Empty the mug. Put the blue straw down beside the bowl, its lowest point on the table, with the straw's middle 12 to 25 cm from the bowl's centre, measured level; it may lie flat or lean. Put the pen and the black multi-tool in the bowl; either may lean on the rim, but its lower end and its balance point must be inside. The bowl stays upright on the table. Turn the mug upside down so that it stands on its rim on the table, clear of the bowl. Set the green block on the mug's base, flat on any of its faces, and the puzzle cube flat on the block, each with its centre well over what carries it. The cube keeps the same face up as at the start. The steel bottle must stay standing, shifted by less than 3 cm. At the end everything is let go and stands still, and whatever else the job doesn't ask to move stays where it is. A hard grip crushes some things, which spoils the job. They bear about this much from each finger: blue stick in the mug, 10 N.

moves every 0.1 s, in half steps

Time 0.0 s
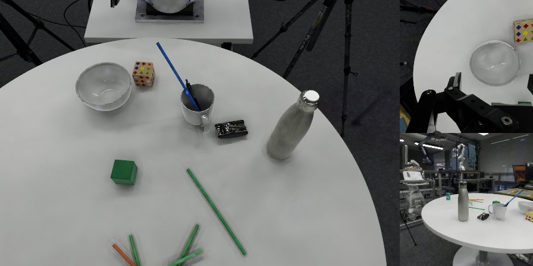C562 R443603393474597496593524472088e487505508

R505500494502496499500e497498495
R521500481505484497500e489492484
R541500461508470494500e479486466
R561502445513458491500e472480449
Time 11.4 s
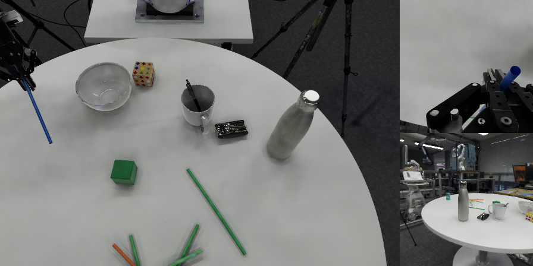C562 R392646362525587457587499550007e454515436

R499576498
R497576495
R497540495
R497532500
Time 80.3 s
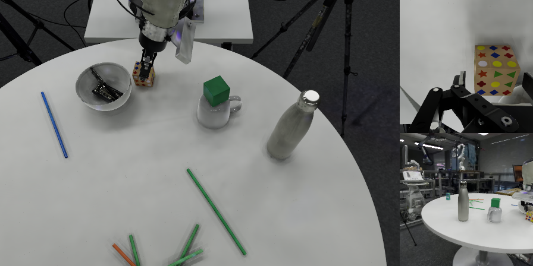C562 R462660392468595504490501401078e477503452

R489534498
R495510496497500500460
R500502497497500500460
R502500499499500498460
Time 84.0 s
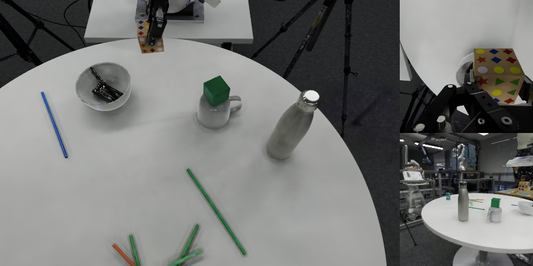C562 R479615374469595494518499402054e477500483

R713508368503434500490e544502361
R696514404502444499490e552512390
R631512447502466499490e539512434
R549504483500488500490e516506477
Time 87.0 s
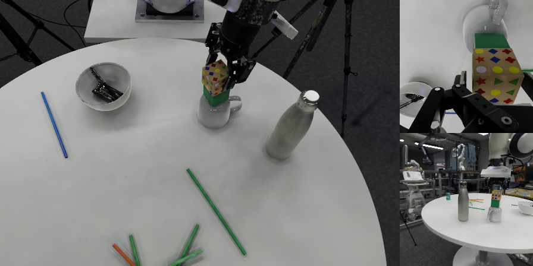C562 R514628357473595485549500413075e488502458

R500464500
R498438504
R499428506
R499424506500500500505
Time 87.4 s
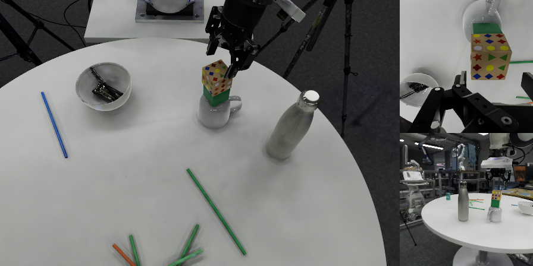C562 R513615356473595484550500413076e485501463

R500426503500500500505
R501458504503500500505
R501488504
R501508502
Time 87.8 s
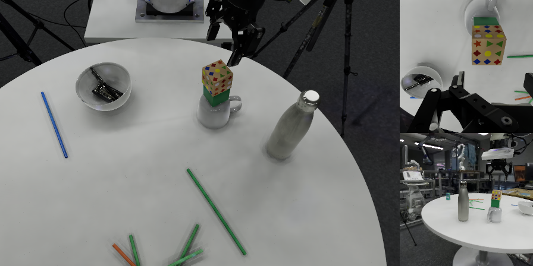C562 R514608357473595485550501413081e484500467

hold
hold
hold
hold
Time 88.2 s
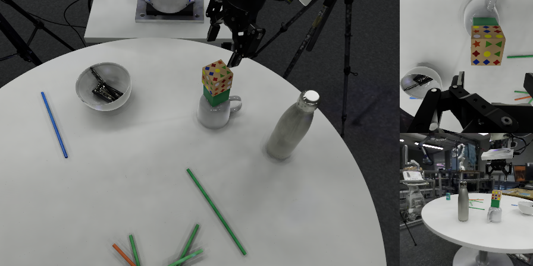C562 R514608357473595485550500413081e484500466

hold
hold
hold
hold
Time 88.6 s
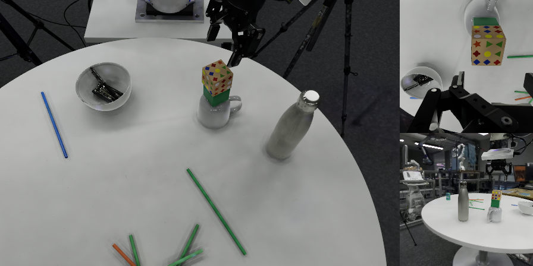C562 R514608357473595485550501413081e484500467

hold
hold
hold
hold
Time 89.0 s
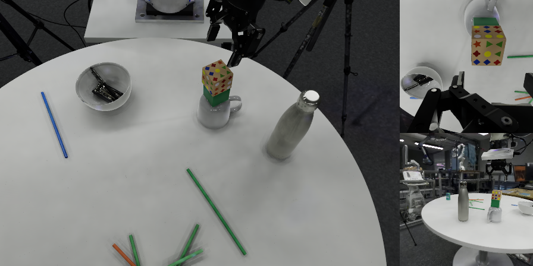C562 R513608357473595485550501413081e484500467

hold
hold
hold
hold
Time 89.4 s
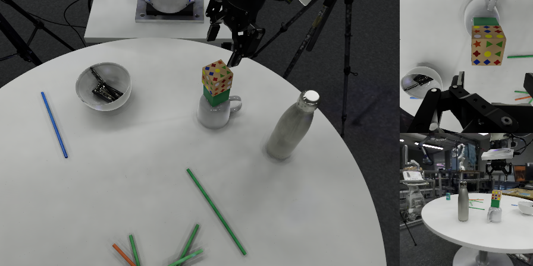C562 R513608357473595485550501413081e484500467

done
